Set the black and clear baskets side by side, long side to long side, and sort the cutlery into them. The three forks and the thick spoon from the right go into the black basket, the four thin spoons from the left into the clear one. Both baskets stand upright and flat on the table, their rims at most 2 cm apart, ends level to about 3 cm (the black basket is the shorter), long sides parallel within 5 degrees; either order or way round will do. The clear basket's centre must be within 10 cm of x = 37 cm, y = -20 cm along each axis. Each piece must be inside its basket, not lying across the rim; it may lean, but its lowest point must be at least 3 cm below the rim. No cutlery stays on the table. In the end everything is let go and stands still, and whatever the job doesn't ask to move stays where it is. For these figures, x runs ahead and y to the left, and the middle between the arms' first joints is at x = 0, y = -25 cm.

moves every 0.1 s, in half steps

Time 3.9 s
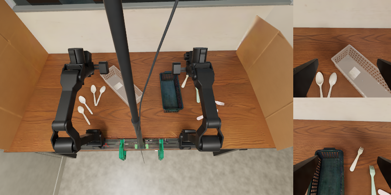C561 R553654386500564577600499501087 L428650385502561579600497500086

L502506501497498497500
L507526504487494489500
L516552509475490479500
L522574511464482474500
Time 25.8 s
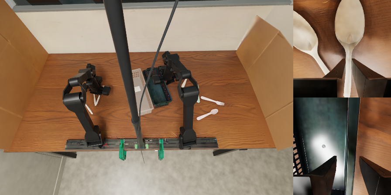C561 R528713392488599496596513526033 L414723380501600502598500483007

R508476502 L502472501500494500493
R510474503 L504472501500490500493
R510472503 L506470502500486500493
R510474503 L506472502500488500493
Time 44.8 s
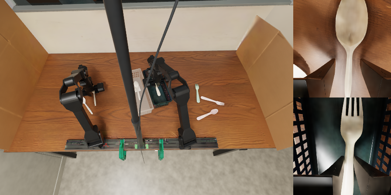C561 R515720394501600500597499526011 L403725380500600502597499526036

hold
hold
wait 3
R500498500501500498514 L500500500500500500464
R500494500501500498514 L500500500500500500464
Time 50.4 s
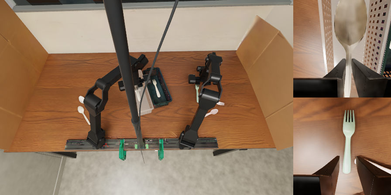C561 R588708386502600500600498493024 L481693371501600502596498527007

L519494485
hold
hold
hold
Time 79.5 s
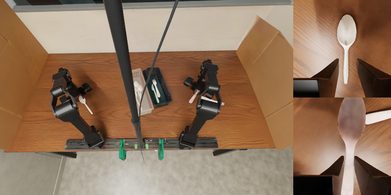C561 R574705373501600500584499446012 L389711363500600502577499564025

R347474598500426500490
R333478581500426500490
R326482558500428500490
R328484538500434500490
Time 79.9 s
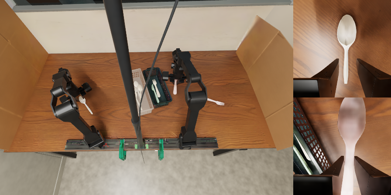C561 R541702388501600500600499494012 L389711363500600502577499564025

R343488517501442498490
R367492504501452498490
R402494498500464500490
R442498496500478500490
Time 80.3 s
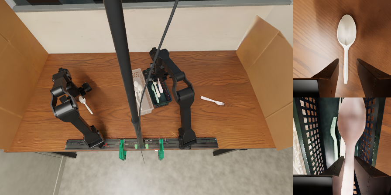C561 R516700389501600500597499524012 L389711363500600502577499564025

R477500499500492500490
hold
hold
hold
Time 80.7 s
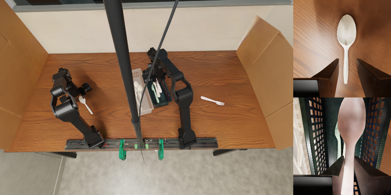C561 R515700389501600500596499526012 L389711363500600502577499564025

hold
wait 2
R500512500 L501510498500500500511
R500524500 L504520495501500498511
R502530501 L504524495500498500506
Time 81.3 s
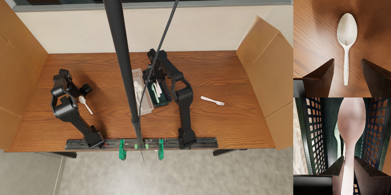C561 R515703388501600500596499526012 L390713362499600502577499564038

R502530501 L504524495
R500530500 L504522495
R502528501 L504520495
R502524501 L504518495
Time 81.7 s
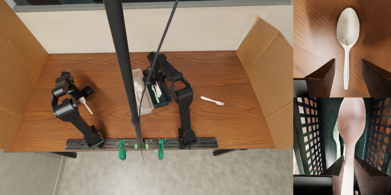C561 R515708388501600500597499526012 L390717362499600502576499565036

R502514501 L501512496
R502512501 L501510496
R502514501 L501512498
R502518501 L501514496
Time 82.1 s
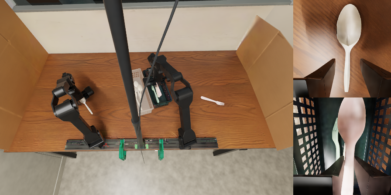C561 R515711389501600500597499526012 L391720361499600502576499565036

R500518500 L503512497
R500514500 L503510497
R502512501 L501510498
R502512501 L501510498
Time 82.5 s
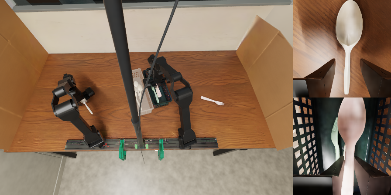C561 R515714389501600500597499526012 L391722361499600502576499565036

R502512501 L501508498
R502510501 L501508496
R502512501 L501508498
R501512498 L503508499
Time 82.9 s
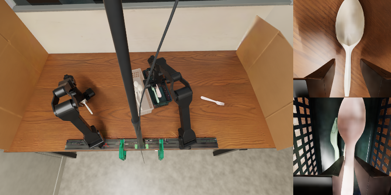C561 R515716389501600500597499526012 L391723360499600502576499565036

R500510500 L501508496
R500510500 L501508496
R502512501 L501508498
R502512501 L501508498
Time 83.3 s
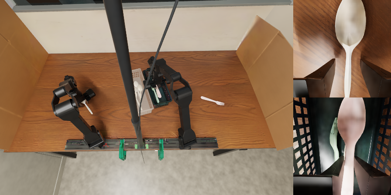C561 R515718389501600500597499526012 L392724360499600502576499565036

R502510501 L501508496
R503508499 L503508497
R503506499 L501506498
hold
